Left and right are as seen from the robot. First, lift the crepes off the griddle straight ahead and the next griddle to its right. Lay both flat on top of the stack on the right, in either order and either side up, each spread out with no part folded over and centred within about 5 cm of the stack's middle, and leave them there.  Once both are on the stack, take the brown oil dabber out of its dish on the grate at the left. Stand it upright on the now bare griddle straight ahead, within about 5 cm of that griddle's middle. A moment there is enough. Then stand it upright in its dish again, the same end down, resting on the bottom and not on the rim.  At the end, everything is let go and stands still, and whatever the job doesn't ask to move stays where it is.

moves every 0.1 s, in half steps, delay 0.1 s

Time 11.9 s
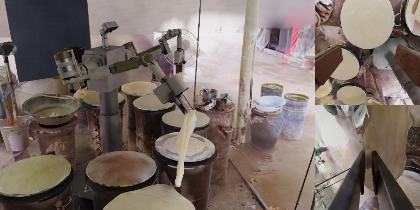C520 R538622555560577478427564526008 L540629784501600501467501406085

R575516425492504484492
R569518420495504485492
R559516414495504487492
R551514405495502487492
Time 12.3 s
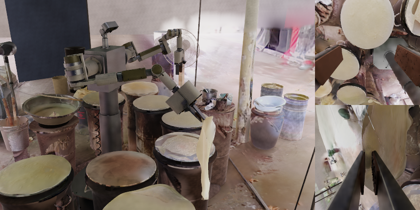C520 R554625538569567472437574524008 L540629784501600501467501406085

R544512397496502489492
R535512390497502491492
R519512391497500492492
R509514399497500492492
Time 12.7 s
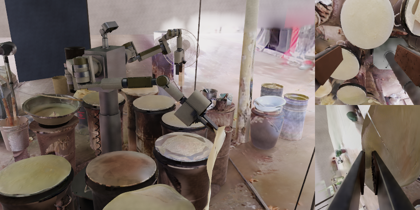C520 R563627515574560470444580522008 L540629784501600501467501406085

R494516411498500494492
R481520422499498496492
R467520435501496497492
R453524446502496499492
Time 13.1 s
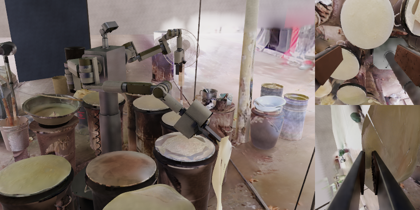C520 R561630497577556470447583519008 L540629784501600501467501406085

R435528455501496502492
R425532467502494506492
R405534476503492508492
R397536490501490508492
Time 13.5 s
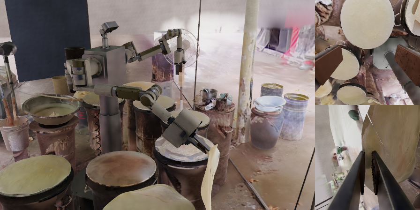C520 R548636490577558475444581517008 L540629784501600501467501406085

R386540496502492512492
R380542502505492513492
R380542502503490516492
R380544502504490518492
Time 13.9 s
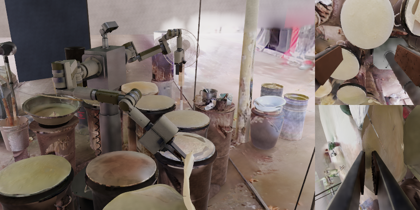C520 R524645490573566482435575514008 L540629784501600501467501406085

R382546502504492518492
R384548503502492518492
R387550504502492518492
R387554504505494520492
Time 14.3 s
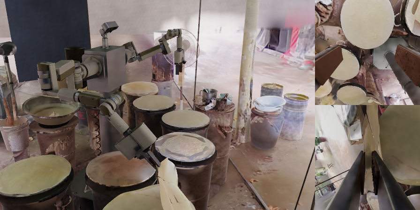C520 R499656492564576489424565510008 L540629784501600501467501406085

R391560504503494520492
R395564503501494521492
R398570504504496522492
R402574505504498522492
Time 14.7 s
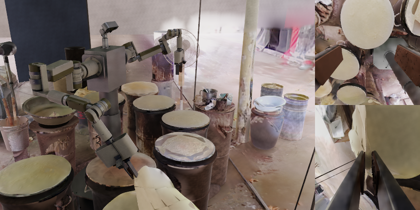C520 R476669493551586494415552508008 L540629784501600501467501406085

R413580505502498523492
R422586506502496523492
R434588504504498522492
R444588503503500520492
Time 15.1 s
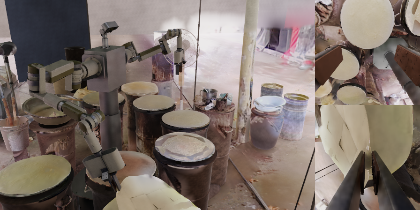C520 R458687494537593497407537507008 L540629784501600501467501406085

R455582505502498518492
R462576505502498516492
R473566503500500513492
R480558503500500513492
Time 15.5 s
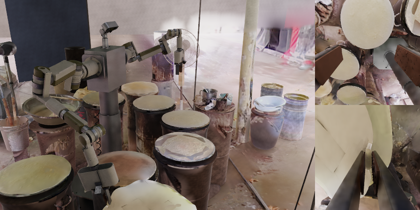C520 R448703495524597498403524507008 L540629784501600501467501406085

R488548502501500510492
R497540503500500506492
R499526503
R499516503
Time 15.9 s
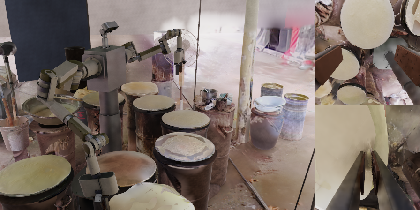C520 R446713495518598498402518508008 L540629784501600501467501406085

R500508500
hold
hold
hold
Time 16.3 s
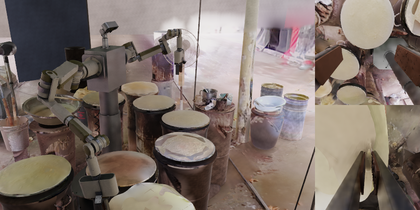C520 R446714495518598498402518508008 L540629784501600501467501406085

hold
R499500498501498502540
R500500500501498502540
R501500502500500500524
hold
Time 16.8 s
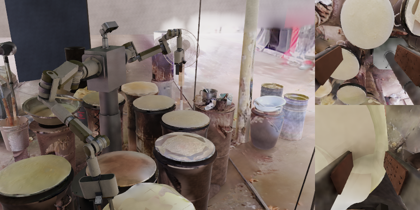C520 R446715495517599498402517507048 L540629784501600501467501406085

hold
hold
hold
R499490498
